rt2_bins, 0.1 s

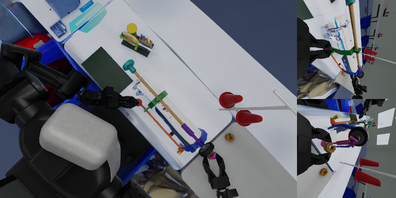R 334 -468 135, 51 72 -47, 81 -58 0, 45. L 250 -4 164, 56 -66 -50, -66 -72 22, 0. Camera 263 -78 1104, 5 5 -100, 71 -70 0

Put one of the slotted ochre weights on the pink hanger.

0 127 133 128 128 128 128 255 128 128 128 128 128 128 255
